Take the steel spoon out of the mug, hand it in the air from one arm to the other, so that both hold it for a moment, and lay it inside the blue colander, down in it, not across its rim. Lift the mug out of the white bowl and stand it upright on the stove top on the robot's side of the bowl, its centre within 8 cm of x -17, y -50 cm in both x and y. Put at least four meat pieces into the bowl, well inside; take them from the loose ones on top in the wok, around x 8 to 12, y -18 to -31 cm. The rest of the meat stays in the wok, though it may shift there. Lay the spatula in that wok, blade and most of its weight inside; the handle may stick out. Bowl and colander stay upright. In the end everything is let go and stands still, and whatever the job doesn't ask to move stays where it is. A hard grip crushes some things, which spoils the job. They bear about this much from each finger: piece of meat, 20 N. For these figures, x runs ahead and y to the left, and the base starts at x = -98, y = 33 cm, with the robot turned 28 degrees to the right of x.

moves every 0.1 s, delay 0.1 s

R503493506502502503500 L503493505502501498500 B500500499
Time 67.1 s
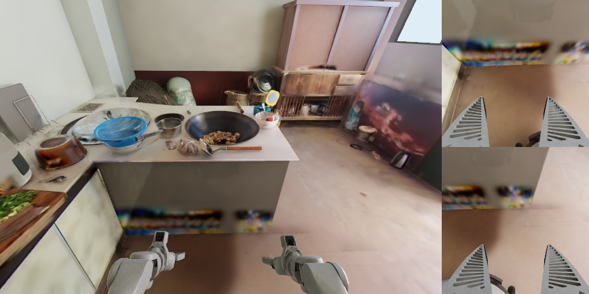C533 R564712349502587550600498500119e552607232 L443711352498586552600502501119e435607232 E500533

R506486512503503506500 L506487509504501495500
R510473525506506512489 L511475518508502490491
R514462534508508516489 L516466525510504487491
R514452542511507516485 L517456531513505486487
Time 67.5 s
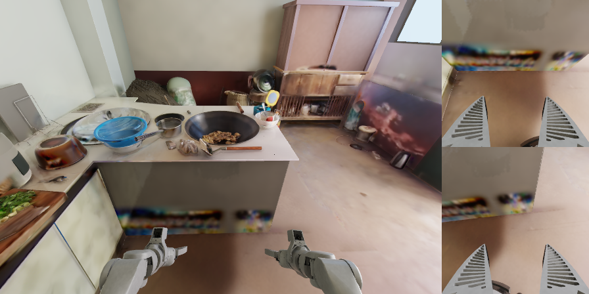C533 R568702358493582557599513492107e554608235 L448702359511580559599489497109e432606231 E500533

R509448546511506516491 L518451534514505485491
R505445548511505514486 L518448533515505485487
R501443548511504512491 L517446534515505485492
R496443547511502510487 L515444534515505486489
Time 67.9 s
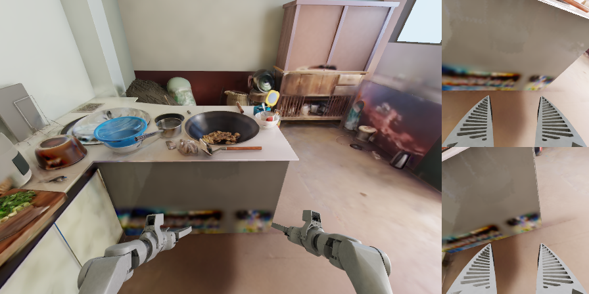C533 R571681376482570569593534489088e556608243 L457681372532562572594468485091e428605230 E500533

R493443546511500508492 L513445533515505487493
R489442545511498504489 L512444532515505488489
R487442544511497502493 L511443531514505488492
R481441544510495500489 L509441531515505489489
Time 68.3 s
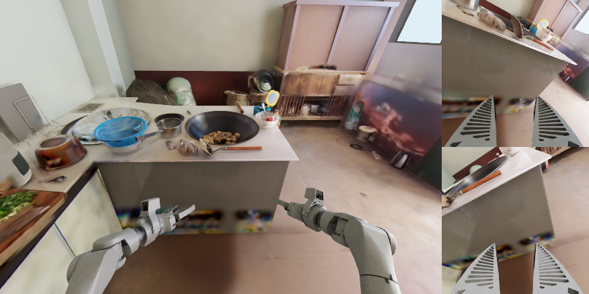C533 R568659393477558578591542496072e556607253 L462659384547539579585456471076e425605234 E500533

R479442542510495497493 L507440531515505490493
R476442541510494495491 L506439529515504491490
R476444540510493493494 L504438528514504492493
R474444539510492490491 L503438527514504493491
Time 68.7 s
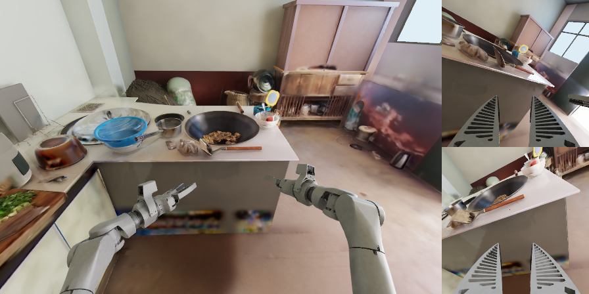C533 R557638409472549583593536510059e557605262 L466636395556516581576452456061e424604242 E500533

R473444538509492489495 L501436526515504493494
R471444537509491487493 L499435525515503494491
R470446536509490486495 L498436524514503495494
R471450533508491486494 L497440521513503496493
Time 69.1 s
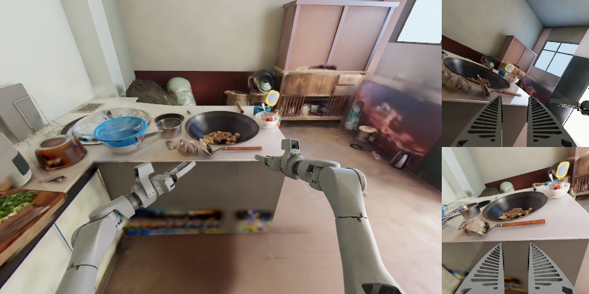C533 R543617423468544584595518526049e559601274 L466612404561495579569456443049e423603252 E500533

R473453530508492486500 L496444518512502497500
R480465522506494489500 L496458513509501498500
R489476515504496493500 L497471509506501499500
R496487508502498497500 L497485505
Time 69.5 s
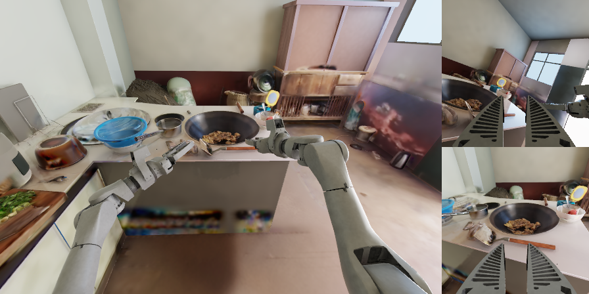C533 R534604432467542584593501536046e562596283 L465596409563484576567461437045e422602259 E500533

R500494503 L498492502
R501498501 L499496500
L499497500
L499497500
L499497500
L499497500
L499498500
hold
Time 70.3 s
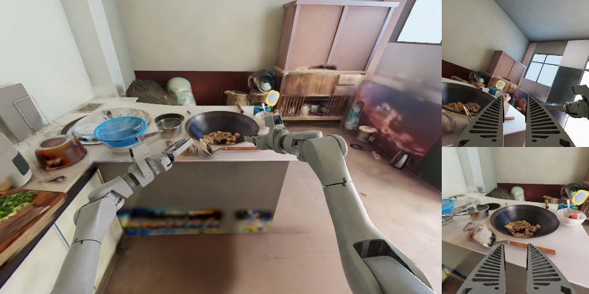C533 R534603433467542585593500536046e563595286 L465594410563483576567462436045e422601261 E500533

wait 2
B505498500
B509496500
B514493501
B517491501
B519490501
B519490500
B519490500
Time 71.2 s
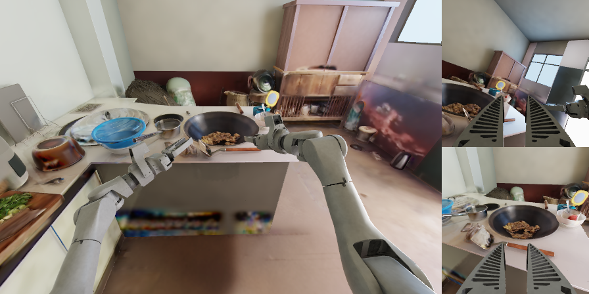C533 R534603431467542585593500536046e562595283 L465594409564483575566462436045e421602260 E500533

B519490501
B519489501
B519489500
B519489501
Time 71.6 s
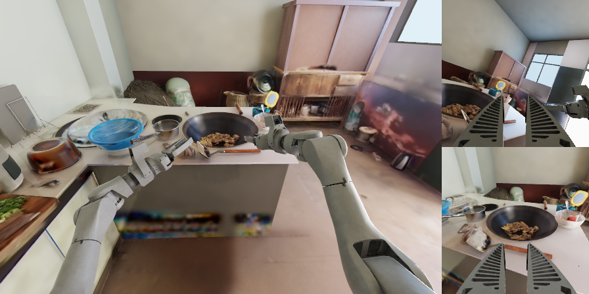C533 R533604428467542585593500536046e561597281 L464595406563483576566462436045e421603256 E500533

B519489501
B519489501
B519490501
B519490501
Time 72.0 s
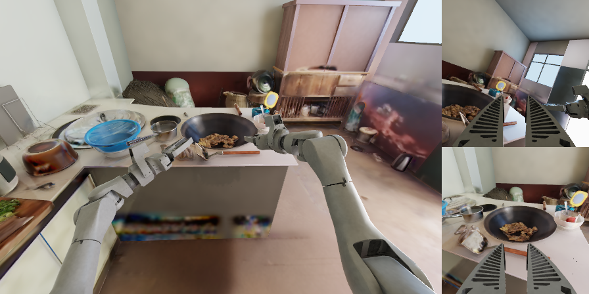C533 R536605433467542585593500536046e565597285 L467596410563483576566462436045e424603261 E500533

B519490501
B519489501
B520489501
B520489501
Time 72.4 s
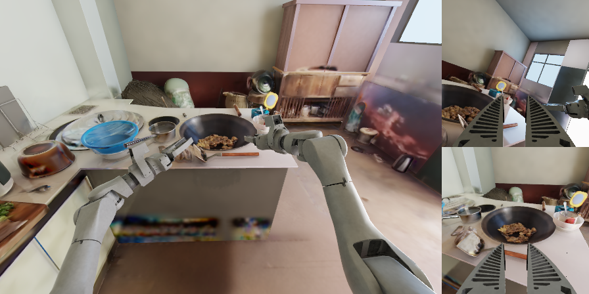C533 R539606435466542584593500537046e569598287 L471597412563483576567462436045e428605262 E500533

B520489501
B519489502
B519490502
B519490501
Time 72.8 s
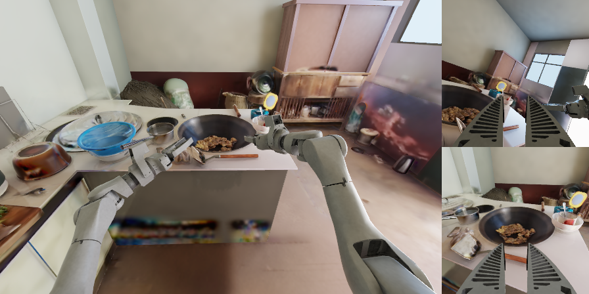C534 R535608433468542585593500536046e563601285 L467599411564483575566462435045e422607262 E500533

B519490501
B519490501
B519489501
B519489501
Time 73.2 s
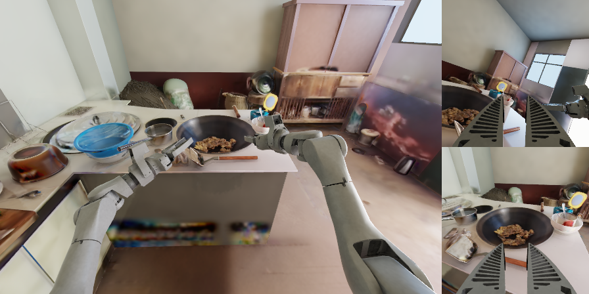C533 R537604438468542585593500536046e564597290 L468595416564483575566462435045e423603267 E500533

B519489501
B519489501
B519489501
B519490501
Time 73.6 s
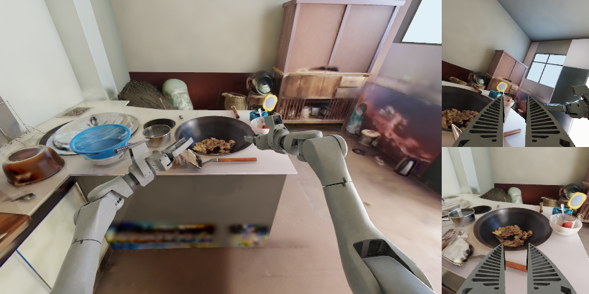C533 R538604432468542585594500535046e565597284 L469595410564483575566462435045e424603261 E500533

B519490502
B519490502
B519489501
B520489501
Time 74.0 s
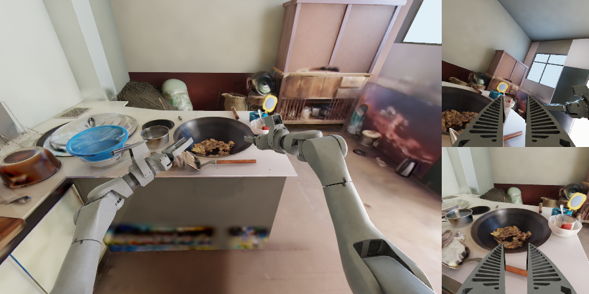C533 R535601438468542585594500535046e562593290 L466592416564483575566462435045e421599267 E500533

B520489501
B520489501
B519489501
B519490501
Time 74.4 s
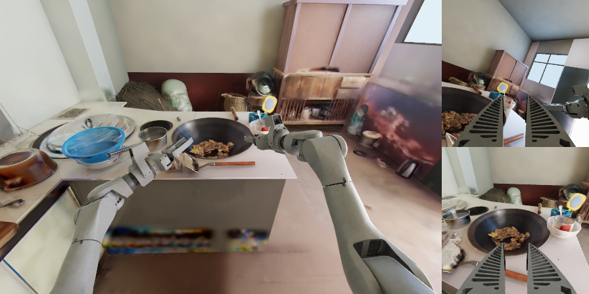C533 R540602436467542585593500536046e569594288 L471593414563483576566462436045e428600264 E500533

B519490501
B519490501
B519490502
B519489501
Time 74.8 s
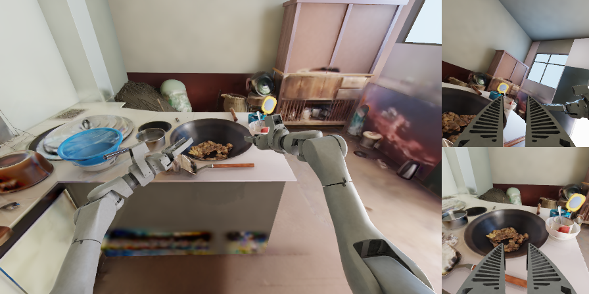C533 R537603433465542584592500538046e569596286 L469595409562483577568462437045e429602259 E500533

B519489501
B519489501
B519489501
B519489501
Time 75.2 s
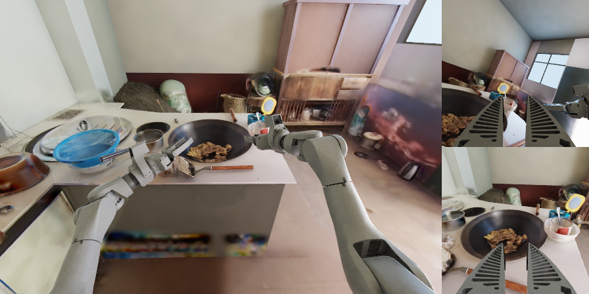C533 R538601436467542585593500537046e567594288 L469592413563483576567462436045e426600263 E500533

B519490502
B519490502
B519490501
B519489501
